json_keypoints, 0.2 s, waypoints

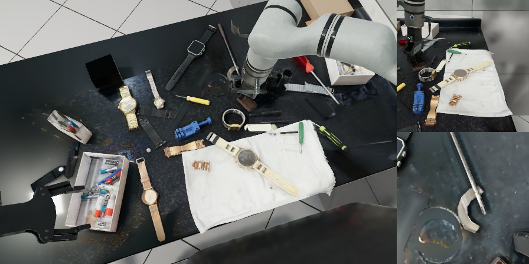R 447 -161 33, 17 -6 -98, -34 -94 0, 5. L 247 250 182, 0 -82 -58, -100 0 0, 62. Camera 130 65 703, 35 -11 -93, -29 -96 0
{"right": {"points": [426.7, -154.1, 150.8, 451.0, -149.0, 32.8, 442.3, -172.9, 32.7]}, "left": {"points": [247.8, 348.0, 251.2, 206.2, 250.2, 181.9, 288.7, 250.1, 181.6]}}

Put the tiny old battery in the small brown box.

{"right": {"points": [427.9, -156.0, 145.0, 451.8, -151.4, 26.9, 443.7, -173.9, 26.8]}, "left": {"points": [247.7, 347.9, 251.3, 206.2, 250.1, 181.9, 288.6, 250.0, 181.7]}}
